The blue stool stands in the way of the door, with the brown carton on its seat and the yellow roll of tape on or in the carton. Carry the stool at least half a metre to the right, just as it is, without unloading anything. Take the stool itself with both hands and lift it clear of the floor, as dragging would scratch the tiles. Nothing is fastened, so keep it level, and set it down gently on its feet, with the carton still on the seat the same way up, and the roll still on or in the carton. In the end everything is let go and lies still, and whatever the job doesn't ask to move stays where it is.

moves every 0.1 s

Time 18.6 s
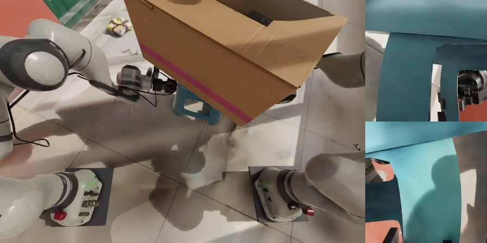C570 R563680347402521500521597493040e650559299 L504680367598522501522403493040e405568308

R535501500e506497495 L535500501
R525502501 L525502501
R527502500 L527502501
R531502500 L531502500
R525501500 L525501500
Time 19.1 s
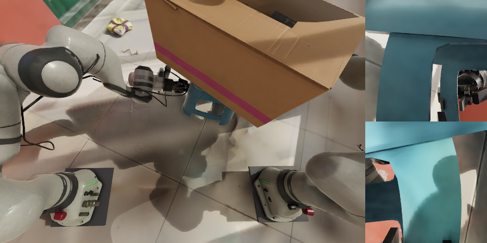C570 R579680347402521500521598493040e653558296 L520680367598522501522403493040e412572307

R523502500 L523502500
R522503500 L522503501
R528506500 L528506501
R529507500 L529507500
R522510500 L522509500
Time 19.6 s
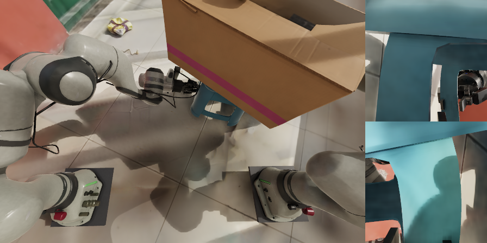C570 R590681346402521500521597493040e657559294 L531681367598522501522403493040e418577306

R518511502 L517510501
R514512501 L514512501
R513512501 L513512500
R508508500 L508508500
R504508501 L504507501
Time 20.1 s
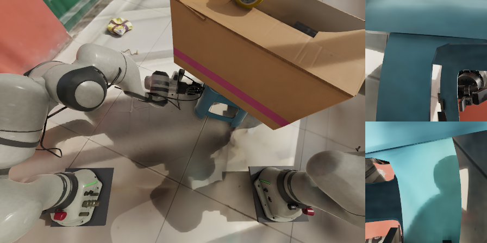C570 R597686346402521500521597493040e660564294 L538686367598522501522403493040e422584305

R502509501 L502508501
R502509501 L502508500
R502509500 L502508499
R502507500 L502507500
R501507500 L501506500
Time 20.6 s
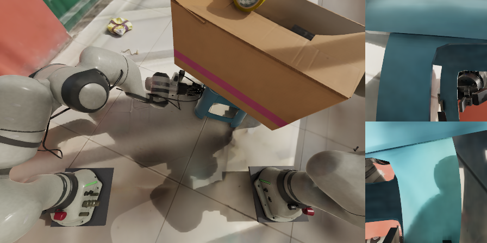C570 R597689346402521500521597493040e660566295 L538689367598522501522403494040e423587305

R501508500 L501508500
R501508500 L501507499
R501508500 L501507499
R501508500 L501508499
R501507500 L501507499
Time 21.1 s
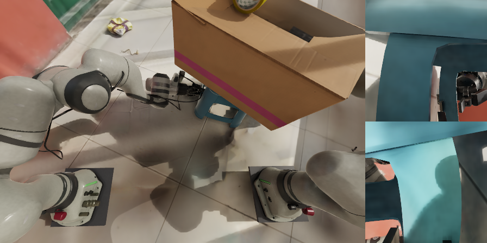C570 R597690346402521500520598493040e661568295 L538690367598521501521402494040e423589305

R501507500 L501507499
R501507500 L500507498
R501507500 L500507498
R501507500 L500507498
R501507500 L500507498
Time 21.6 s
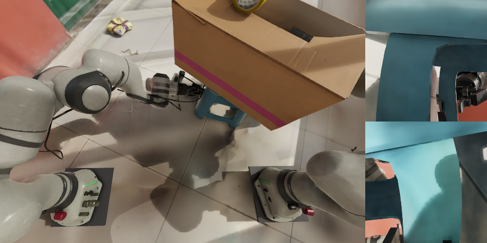C570 R597690346402520500520598493040e661568296 L538690367598521501521402494040e423589305

R501507500 L500507498
R501507500 L500507498
R501505500500500498527 L500505499500500501527
R500503500500500498527 L500504499500500501527
R500501500500500498527 L500502500500500501527
R500497500499500499521 L501500499500500501520
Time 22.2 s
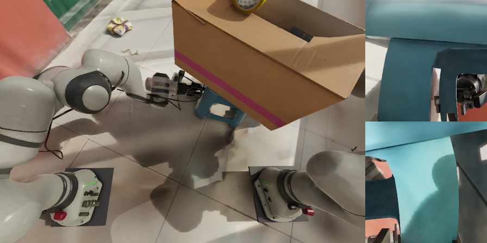C570 R597691346402521499521597493059e661568295 L538690368598521502521402493061e422588305

R506496501499500499512 L495499496500500501511
R511497501 L489500495
R524495501 L476498495
R532492501 L468495495
R541488502 L461491493
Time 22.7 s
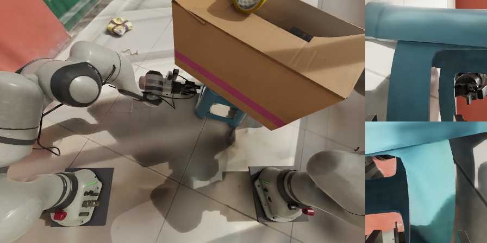C570 R608688346402522500522597493067e663566293 L527688369598521503522403494068e417582307

R541487501 L459488492
R537487502 L463488492
R532487502 L467489492
R523490502 L477492492
R517492501 L484493493
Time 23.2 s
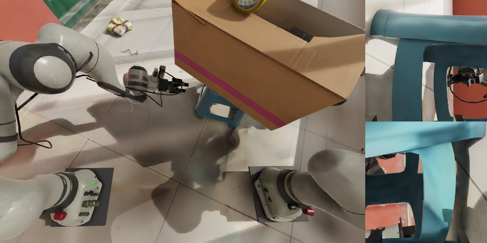C570 R625681346402522499522597493067e666565289 L510681368598521502521403494068e408570308

R507496501 L494498494
R501499501 L499502495
R499501501 L502504495
R499501501 L502503496
R500501502 L502503496
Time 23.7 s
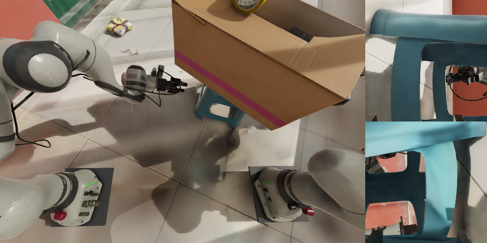C570 R626680346402522499522597493067e666565289 L509680368598521502522403494068e407569308

R500501502 L502503496
L501503497
hold
hold
hold
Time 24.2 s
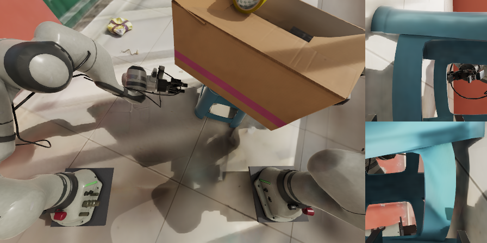C570 R626681346402522499522597493067e666565289 L509681367598522502522403493068e407569308

hold
hold
hold
hold
hold
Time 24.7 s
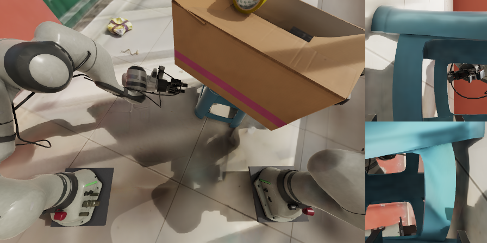C570 R626681346402522499522597493067e666565289 L509681367598522502522403493068e407569308

hold
hold
hold
hold
hold
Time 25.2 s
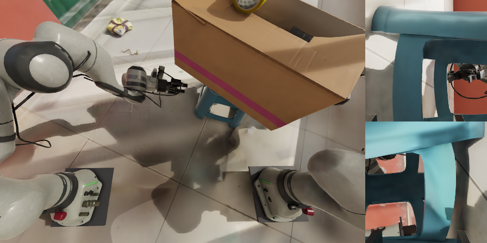C570 R626681346402522499522597493067e666565289 L509681367598522502522403493068e407569308

done
